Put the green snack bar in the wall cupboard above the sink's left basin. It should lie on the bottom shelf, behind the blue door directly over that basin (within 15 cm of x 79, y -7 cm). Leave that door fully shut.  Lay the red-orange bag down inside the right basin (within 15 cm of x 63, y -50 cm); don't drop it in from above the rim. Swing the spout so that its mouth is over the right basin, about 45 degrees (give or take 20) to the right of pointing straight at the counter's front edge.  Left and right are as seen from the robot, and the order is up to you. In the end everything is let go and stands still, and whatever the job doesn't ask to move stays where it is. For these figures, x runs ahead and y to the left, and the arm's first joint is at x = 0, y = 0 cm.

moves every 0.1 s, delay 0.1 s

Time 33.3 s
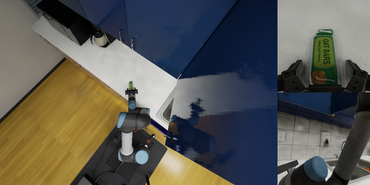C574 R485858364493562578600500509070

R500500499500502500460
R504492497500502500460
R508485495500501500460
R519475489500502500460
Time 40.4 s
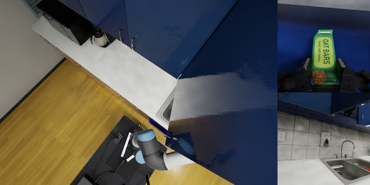C574 R646696310539555574589500454040

R500501500500500500530
R500500500500500500530
R499499500500500500521
R497496496500500500508
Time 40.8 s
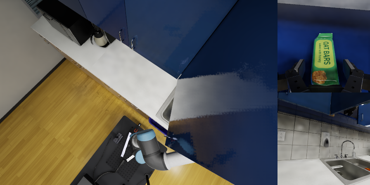C574 R646696310539555574589500454066

R496494493
R491487483
R488481477
R482471466
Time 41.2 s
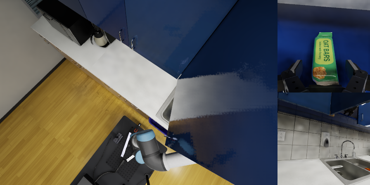C574 R644694307538555574589501454070

R479466461
R477464457
R478465458
R481470465
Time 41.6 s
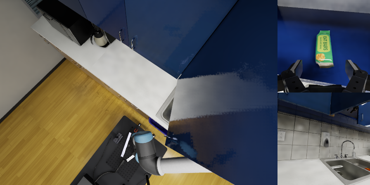C574 R637684293538555574589501454070

R484474471
R490485485
R495491493
R498497499
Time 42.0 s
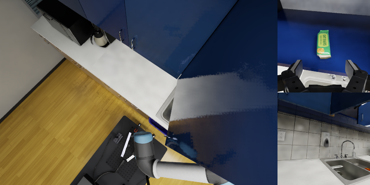C574 R632677284538555574589501454070

R498497499
R499498499
R499498500
R499498500
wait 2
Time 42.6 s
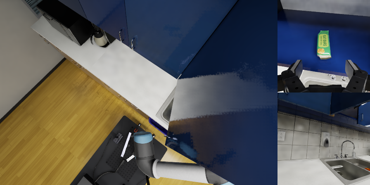C574 R632676284538555574589501454070

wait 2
R500501500
R501507500
R503515501
R504525503500502500500
R504533504
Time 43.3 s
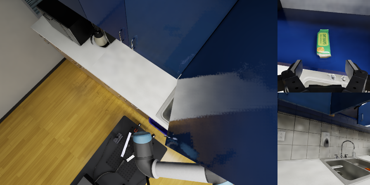C574 R633679284539555574588500453070

R502542504499504500500
R501550504499503500500
R498557504499504501500
R495563504500504501500
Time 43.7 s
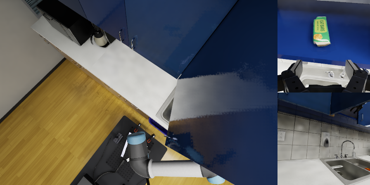C574 R633694286542555572586499450070

R490569504500505501500
R485574503500505500500
R480576502500505500500
R475577500500505500500
